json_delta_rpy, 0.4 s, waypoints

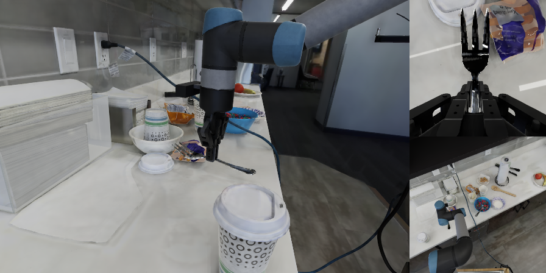R 557 305 61, -1 0 -100, 22 -97 0, 10. Camera 266 728 296, 56 -75 -36, -78 -62 7

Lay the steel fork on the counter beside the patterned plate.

{"arm": {"position": {"x": 8.2, "y": -58.2, "z": 95.5}, "rotation": {"roll": -0.8, "pitch": -1.5, "yaw": 19.9}, "grip": 0.00}}
